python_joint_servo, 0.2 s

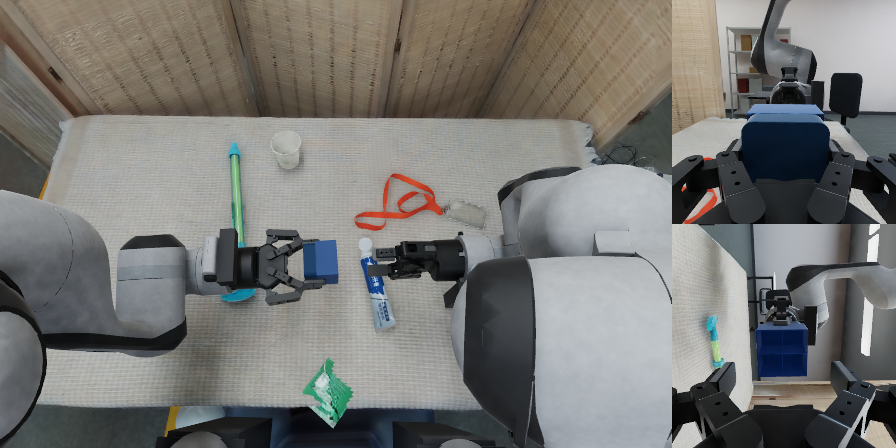R joints 36 24 -47 -145 83 69 60, 363 -69 190, -7 100 1, 1 -1 100, 85. L joints 15 12 -9 -154 -88 91 121, 360 32 188, 9 -100 0, -100 -9 0, 60. Camera 154 -5 846, 40 1 -92, 2 -100 0
right.servo_j([0.629, 0.425, -0.827, -2.538, 1.445, 1.210, 1.041])
right.gripper.move(0.085)
left.servo_j([0.263, 0.214, -0.153, -2.691, -1.543, 1.596, 2.108])
left.gripper.move(0.060)

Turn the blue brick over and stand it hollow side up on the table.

left.servo_j([0.261, 0.193, -0.152, -2.697, -1.531, 1.600, 2.093])
left.gripper.move(0.020)
